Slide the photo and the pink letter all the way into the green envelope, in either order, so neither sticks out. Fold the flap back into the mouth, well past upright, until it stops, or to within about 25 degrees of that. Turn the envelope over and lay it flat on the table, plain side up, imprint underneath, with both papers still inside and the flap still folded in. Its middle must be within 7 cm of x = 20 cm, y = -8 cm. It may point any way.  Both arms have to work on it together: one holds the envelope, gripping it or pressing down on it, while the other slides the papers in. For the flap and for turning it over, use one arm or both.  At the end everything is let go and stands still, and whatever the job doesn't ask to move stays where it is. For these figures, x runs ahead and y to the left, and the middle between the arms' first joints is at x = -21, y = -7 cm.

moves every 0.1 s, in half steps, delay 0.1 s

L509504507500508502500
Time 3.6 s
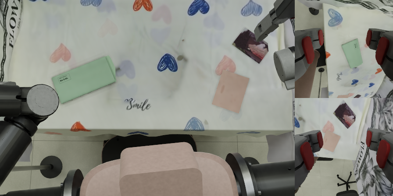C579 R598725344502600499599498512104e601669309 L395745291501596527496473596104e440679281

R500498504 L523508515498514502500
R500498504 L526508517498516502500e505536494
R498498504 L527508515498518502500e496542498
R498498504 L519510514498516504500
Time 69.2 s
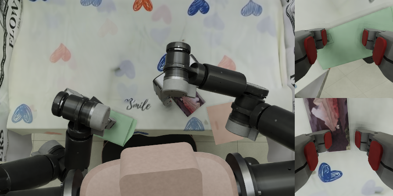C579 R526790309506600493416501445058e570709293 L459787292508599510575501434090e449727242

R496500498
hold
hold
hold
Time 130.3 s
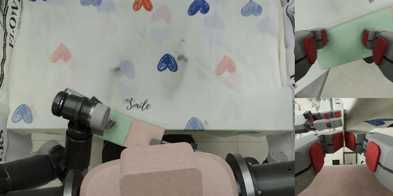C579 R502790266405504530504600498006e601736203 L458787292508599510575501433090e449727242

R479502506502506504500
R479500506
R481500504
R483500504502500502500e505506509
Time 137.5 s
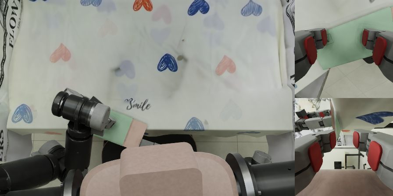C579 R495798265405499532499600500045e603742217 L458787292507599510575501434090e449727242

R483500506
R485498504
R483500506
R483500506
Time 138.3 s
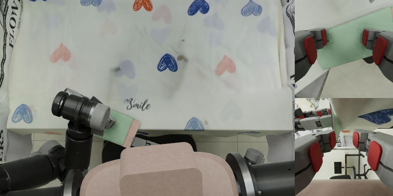C579 R489798268405499532499600500045e599743218 L458787292507599510575501434090e449727242

R489500505
R492500503
R492500503
R492500503
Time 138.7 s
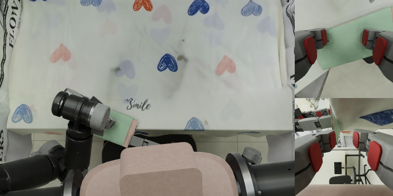C579 R487798268405499532499600499045e598743219 L458787292507599510575501434090e449727242

R492502503e505504513
R494502503e505504513
R496502500
hold
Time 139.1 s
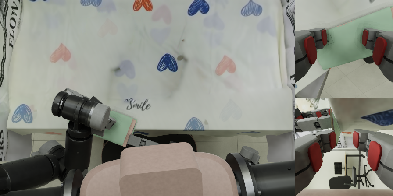C579 R485798269405499532499600500046e598744221 L458787292508599510575501434090e449727242

R496500502
R496500502
R496502502
R496502502
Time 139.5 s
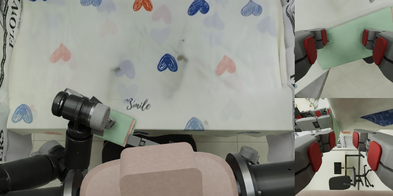C579 R485798269405499532499600500046e598744221 L458787292508599510575501434090e449727242

hold
R498502500
R496502502
R496500504
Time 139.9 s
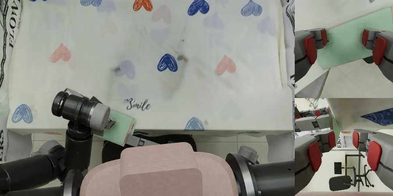C579 R484798269405499532499600500045e598744222 L458787292508599510575501434090e449727242

Re507504511
R498502500e507504511
R496502500
R496500502
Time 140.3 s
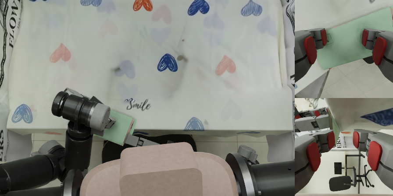C579 R483798270405499532499600499045e598744223 L458787292508599510575501433090e449727242

R496500502
hold
hold
hold
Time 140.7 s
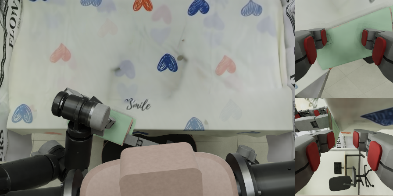C579 R483798270405499532499600500045e598744223 L458787292508599510574501433090e449727242

hold
hold
L500502498
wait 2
R498498502
R498498502
R496500502
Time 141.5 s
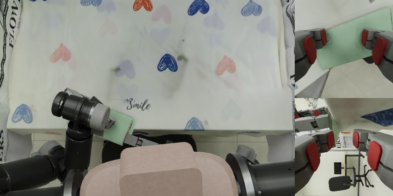C579 R483798270405499532499600500045e598744223 L458787292508599510574501433090e449727242

R496500502
hold
R496500502
R496500502
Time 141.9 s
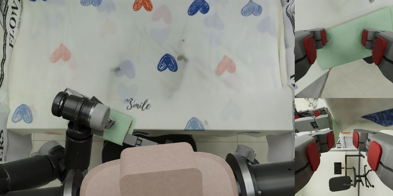C579 R482798270405499532499600499045e598744223 L458787292508599510574501433090e449727242

hold
hold
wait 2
R502494500500502500500
R508488501
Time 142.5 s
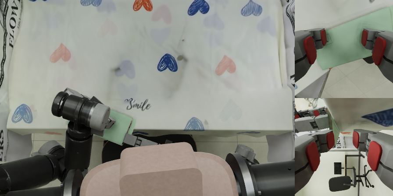C579 R482798270405499532499600500045e598744222 L458787292508599510574501433090e449727242

R517490496500502498500
R523494490498502496500
R523500490
R523502490500500496500
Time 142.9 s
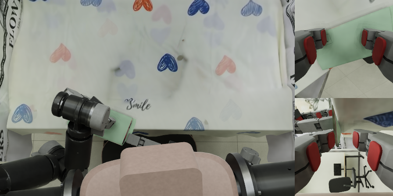C579 R486797269406501534501600498045e600742215 L458787292508599510574501433090e449727242

R521502494
R513500495
R504508498498500498500
R500516498
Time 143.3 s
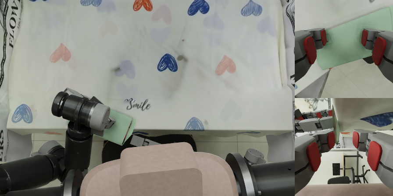C579 R489798268406503533503600498045e602742214 L458787292508599510574501433090e449727242

R500516500498500498500
R500512502
R498508502
R494508503
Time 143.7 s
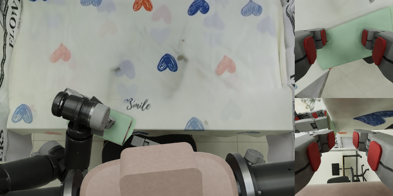C579 R489801268406505533504600497045e602742215 L458787292508599510574501433090e449727242

R494506503
R494506503
R494508503
R496506504
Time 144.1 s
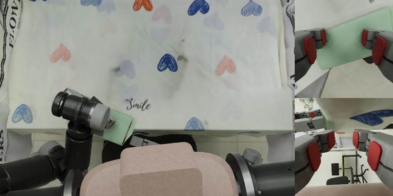C579 R488803269406505533504600497045e601743218 L458787292508599510574501433090e449727242

R498502502
R496500502
R494498503
R494498503
